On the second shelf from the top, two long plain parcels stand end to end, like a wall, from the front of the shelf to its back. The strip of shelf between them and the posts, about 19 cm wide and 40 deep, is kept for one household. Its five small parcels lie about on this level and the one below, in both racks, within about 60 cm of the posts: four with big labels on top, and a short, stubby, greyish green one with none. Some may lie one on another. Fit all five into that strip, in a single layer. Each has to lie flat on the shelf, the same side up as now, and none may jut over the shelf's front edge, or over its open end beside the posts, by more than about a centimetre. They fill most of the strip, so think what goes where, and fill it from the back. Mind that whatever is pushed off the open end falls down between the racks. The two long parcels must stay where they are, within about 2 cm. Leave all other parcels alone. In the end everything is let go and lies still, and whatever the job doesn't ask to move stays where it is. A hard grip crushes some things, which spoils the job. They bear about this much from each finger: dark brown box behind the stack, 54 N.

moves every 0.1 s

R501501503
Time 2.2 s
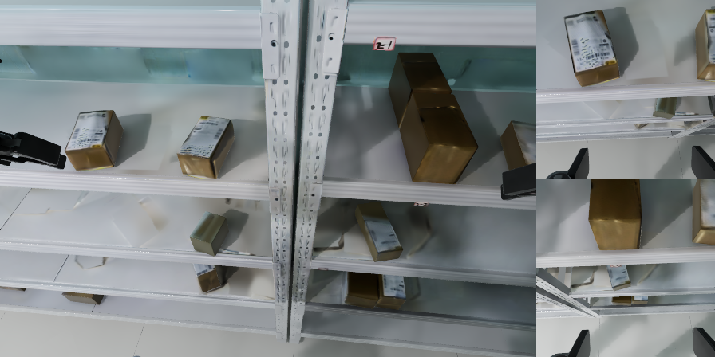C548 R586587319504587548599501488087 L407588340506587549599500488087

R504503511501501500500
R510506524503502500500
R518511538505503500500
R528517552507504500500
R540522561509505500500
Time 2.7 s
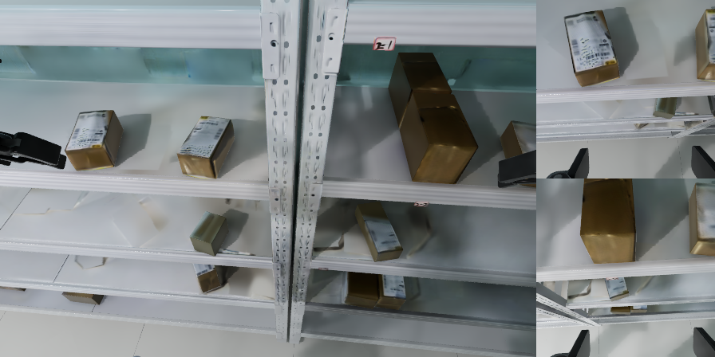C548 R590590327506586552599502486087 L407588340506587549599500488087

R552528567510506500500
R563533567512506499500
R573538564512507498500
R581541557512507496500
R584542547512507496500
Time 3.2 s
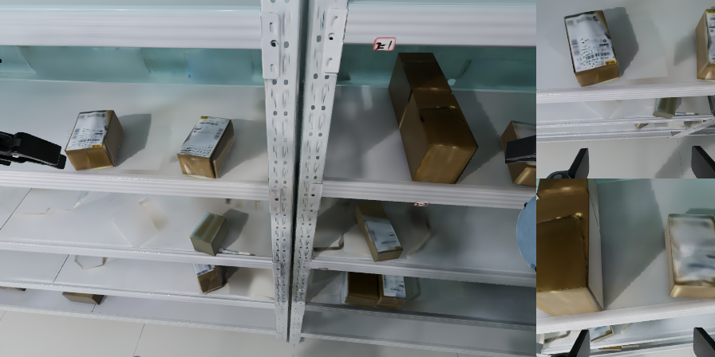C548 R609599347510579561598503479087 L407588340506587549599500488087

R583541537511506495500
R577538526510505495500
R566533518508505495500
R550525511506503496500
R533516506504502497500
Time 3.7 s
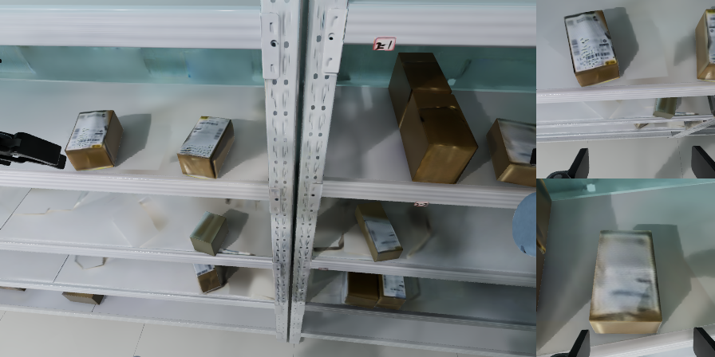C548 R630610355518572567597501474087 L407588340506587549599500488087

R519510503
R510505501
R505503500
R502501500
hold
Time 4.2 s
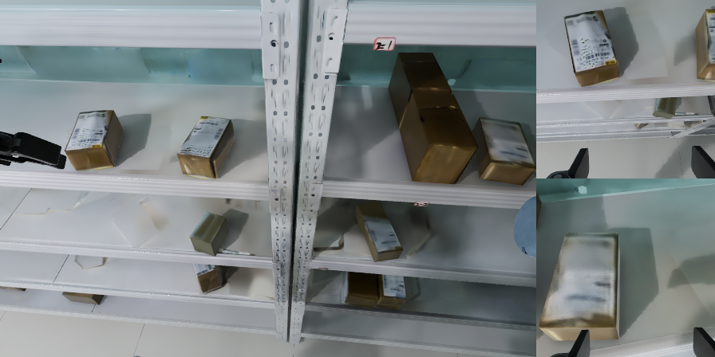C548 R634612355519571568596500474087 L407588340506587549599500488087

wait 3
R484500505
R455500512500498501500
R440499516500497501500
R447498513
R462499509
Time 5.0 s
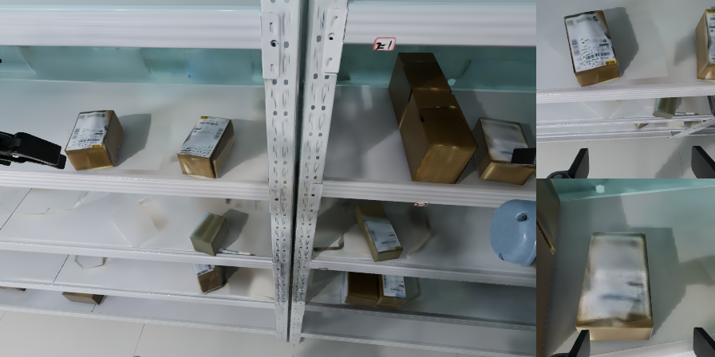C548 R623612358517571569597500476087 L407588340506587549599500488087

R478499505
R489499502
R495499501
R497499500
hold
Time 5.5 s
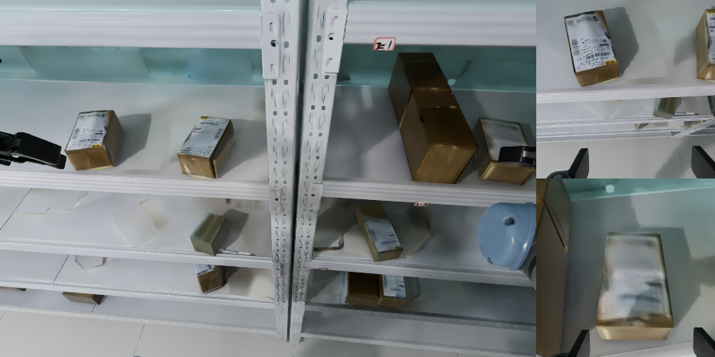C548 R619612359516571569597500476087 L407588340506587549599500488087

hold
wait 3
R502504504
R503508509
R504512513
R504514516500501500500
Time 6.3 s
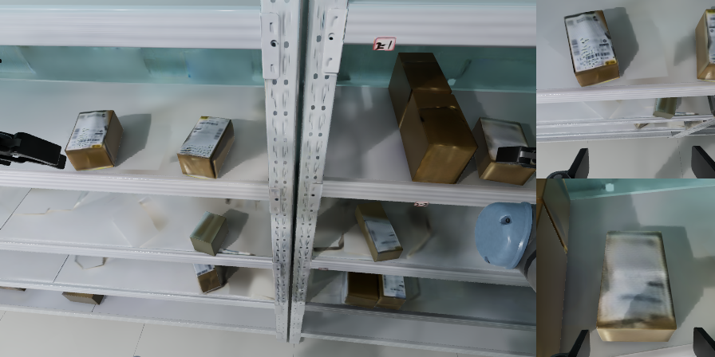C548 R619613361516571569597501476087 L407588340506587549599500488087

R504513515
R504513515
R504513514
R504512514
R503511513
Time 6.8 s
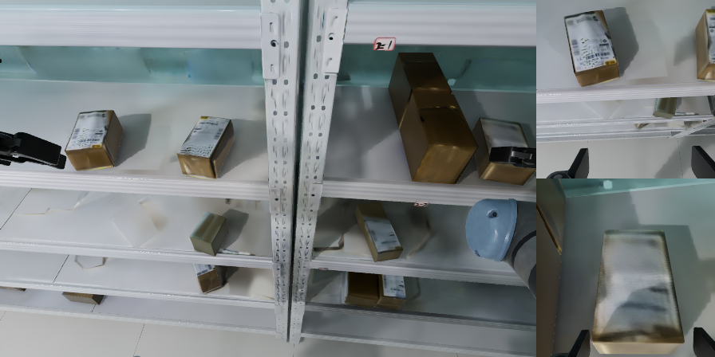C548 R620617365517571568597501476087 L407588340506587549599500488087

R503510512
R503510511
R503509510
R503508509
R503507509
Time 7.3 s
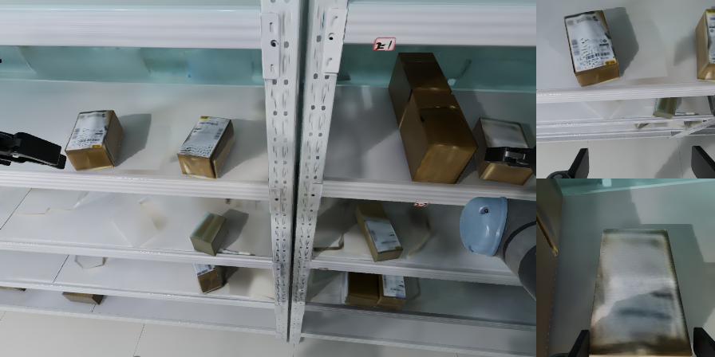C548 R621620368517571568597501475087 L407588340506587549599500488087

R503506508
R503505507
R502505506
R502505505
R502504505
